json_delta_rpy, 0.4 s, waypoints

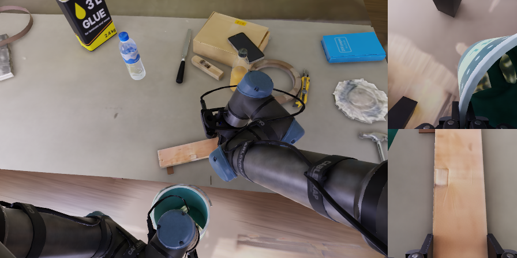R 433 13 20, -9 32 -94, 95 31 1, 60. L 141 72 -70, 0 0 -100, 91 42 0, 9. Camera 86 7 759, 48 10 -87, 10 -99 -5

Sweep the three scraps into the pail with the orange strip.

{"right": {"position": {"x": -53.7, "y": -15.6, "z": 0.0}, "rotation": {"roll": 1.3, "pitch": 0.1, "yaw": -1.2}, "grip": 0.23}, "left": {"position": {"x": 0.0, "y": 0.1, "z": -0.1}, "grip": 0.00}}
